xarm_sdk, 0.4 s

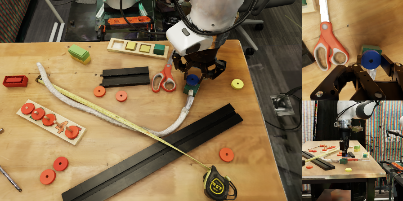R 570 256 63, -1 1 -100, 35 93 1, 35. Camera 892 125 541, -46 1 -89, 3 100 -1
arm.set_servo_cartesian([569.9, 255.6, 63.3, 179.5, -1.0, 159.2])
arm.set_gripper_position(372)

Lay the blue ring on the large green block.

arm.set_servo_cartesian([577.2, 258.9, 46.8, 180.1, 0.3, 158.7])
arm.set_gripper_position(6)
